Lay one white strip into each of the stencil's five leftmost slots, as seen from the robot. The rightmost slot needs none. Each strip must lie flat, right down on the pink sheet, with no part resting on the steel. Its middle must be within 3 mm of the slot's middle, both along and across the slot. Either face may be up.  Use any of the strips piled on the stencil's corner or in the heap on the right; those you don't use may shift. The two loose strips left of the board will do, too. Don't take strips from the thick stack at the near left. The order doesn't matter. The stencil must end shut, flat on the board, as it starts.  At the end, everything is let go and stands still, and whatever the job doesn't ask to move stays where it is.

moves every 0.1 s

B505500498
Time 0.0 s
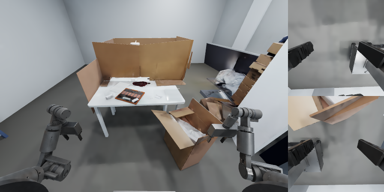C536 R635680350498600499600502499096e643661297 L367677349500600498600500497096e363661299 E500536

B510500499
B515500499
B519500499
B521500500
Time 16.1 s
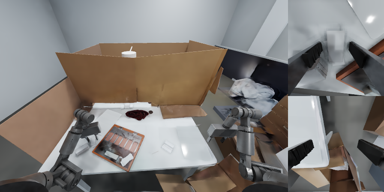C536 R635680350498600499600502499096e643661296 L396691356500600500595500532056e384664295 E500536

L500503500
hold
hold
hold
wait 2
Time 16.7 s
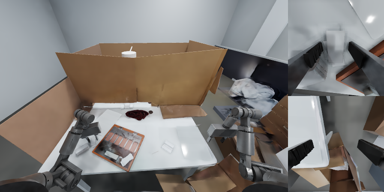C536 R635680350498600499600502499096e643661296 L396692356500600500595500532055e384664295 E500536

L500500500500500500472
L500500500500500500472
L500500500500500500492
L500500500500500500494
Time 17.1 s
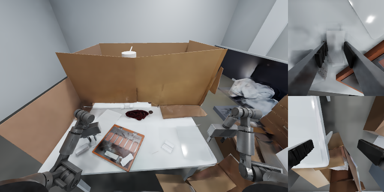C536 R635680350498600499600502499096e643661296 L396692356500600500595500532033e384664295 E500536

L500500500500500500494
L500500500500500500494
L500483500500500500504
L500465500
L509468504
L516476506
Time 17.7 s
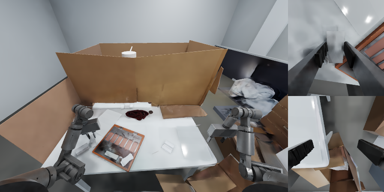C536 R635680350498600499600502499096e643661296 L398680356500600499595500532033e388660301 E500536

L510488503
L502497501
hold
hold
L509501505501506500500e500499502
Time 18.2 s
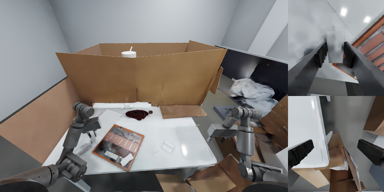C536 R635680350498600499600502499096e643661296 L400678357500600500595500530033e390659303 E500536

L530506514501523500500e502495507
L551511519501538501500e503491512
L559516516500543501500e503489514
L551518509499538501500e503490512
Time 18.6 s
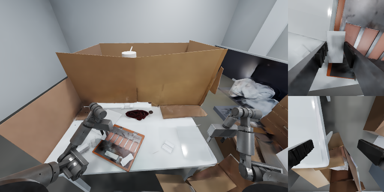C536 R635680350498600499600502499096e643661296 L420683364500600501598500481033e391656307 E500536

L532512503499524501500e502494508
L511504500499508500500e501497503
hold
hold
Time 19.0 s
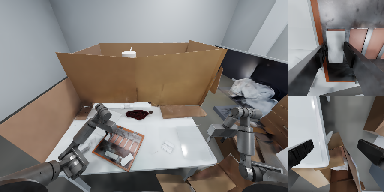C536 R635680350498600499600502499096e643661296 L428686365500600500592500461033e391654309 E500536

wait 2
L500501500
L501502501
L501502501
L501502500500499500500
L501502500
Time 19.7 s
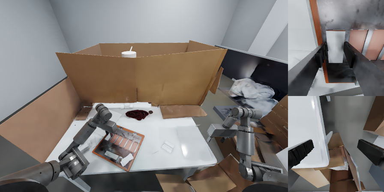C536 R635680350498600499600502499096e643661296 L428687365500600499592500462033e392654309 E500536

L501503500
L501503501
hold
hold
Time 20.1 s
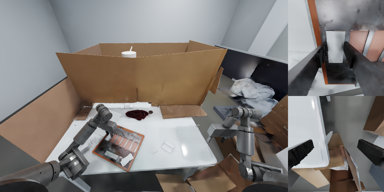C536 R635680350498600499600502499096e643661296 L428688365500600499592500462033e392654309 E500536

hold
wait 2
L500500500500499500518
L500500500500499500518
hold
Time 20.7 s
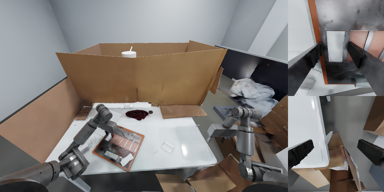C536 R635680350498600499600502499096e643661296 L428688365500600500593500462051e392654309 E500536

hold
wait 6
L503493496
L507486493
L505491496
